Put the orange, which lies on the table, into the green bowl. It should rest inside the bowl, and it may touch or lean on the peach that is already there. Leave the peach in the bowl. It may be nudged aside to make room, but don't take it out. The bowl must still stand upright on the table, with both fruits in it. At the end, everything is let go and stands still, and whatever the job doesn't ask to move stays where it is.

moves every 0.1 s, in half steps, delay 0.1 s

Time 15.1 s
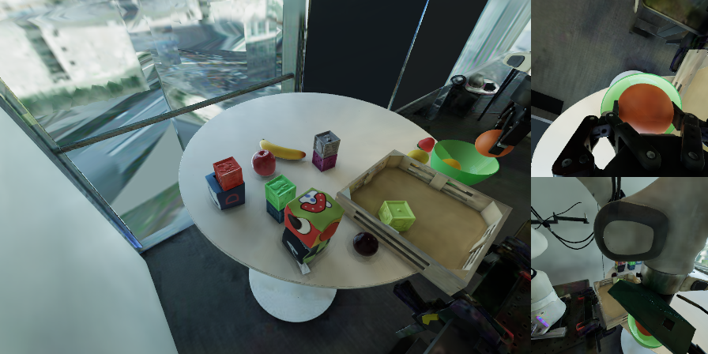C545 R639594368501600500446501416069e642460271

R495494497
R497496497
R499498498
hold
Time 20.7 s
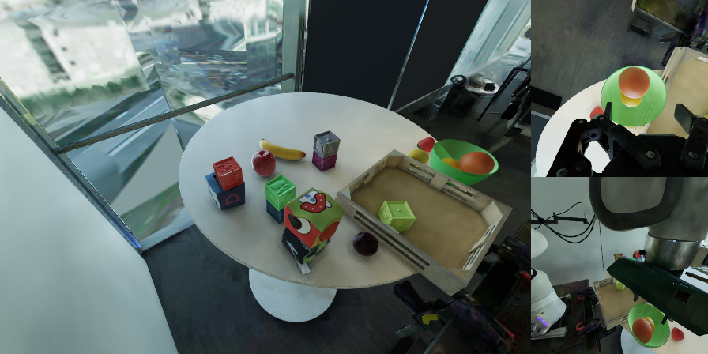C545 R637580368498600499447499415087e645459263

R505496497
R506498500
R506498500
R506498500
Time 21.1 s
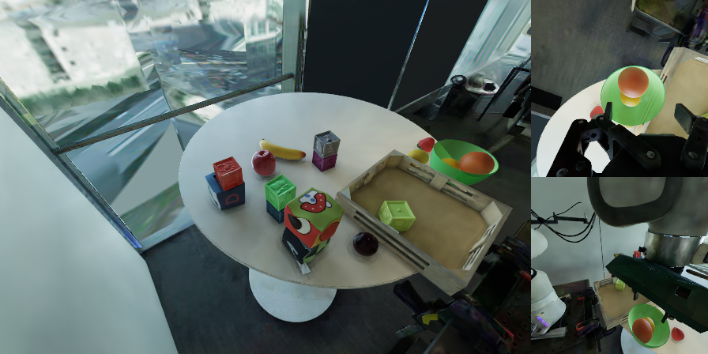C545 R638580367499600499447499415087e645459262

R504498499
hold
hold
hold
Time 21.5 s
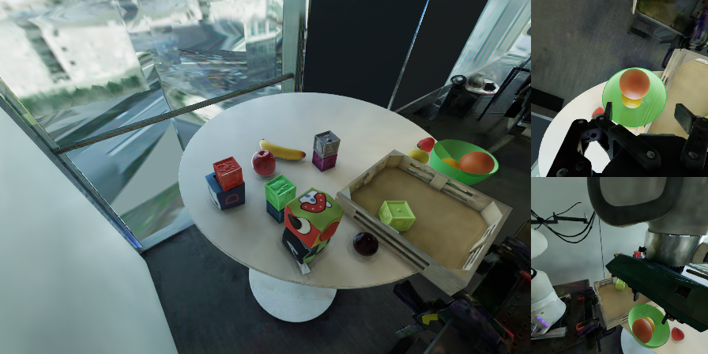C545 R638580367500600499446500416087e645459262

hold
hold
hold
hold
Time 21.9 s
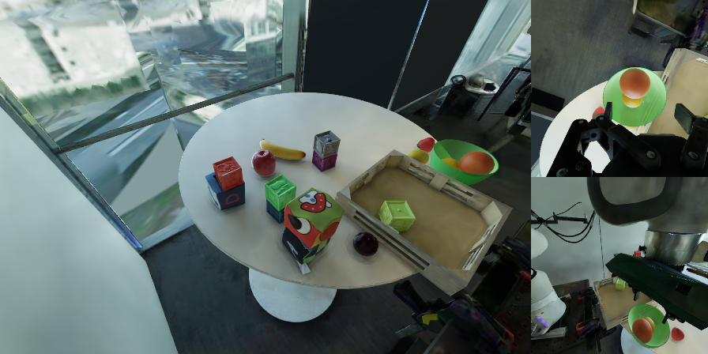C545 R638579368500600500446500416087e645459261

hold
hold
hold
hold
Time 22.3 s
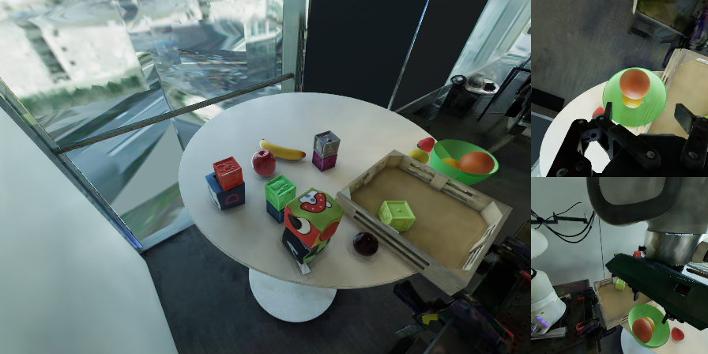C545 R638579367500600500446500416087e645459261

hold
hold
hold
hold
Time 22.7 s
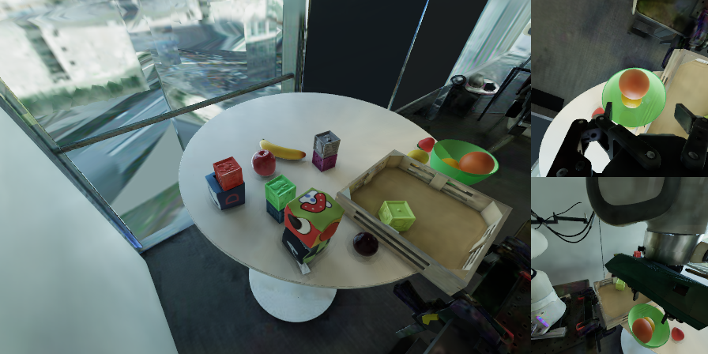C545 R638579367500600500446500416087e645459261

hold
hold
hold
hold
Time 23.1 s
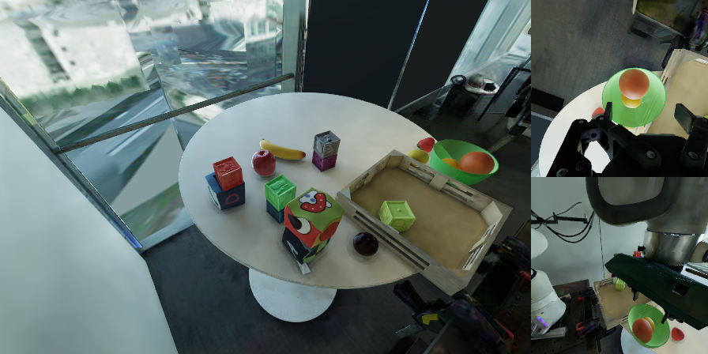C545 R638579367500600500446500416087e645459261

done
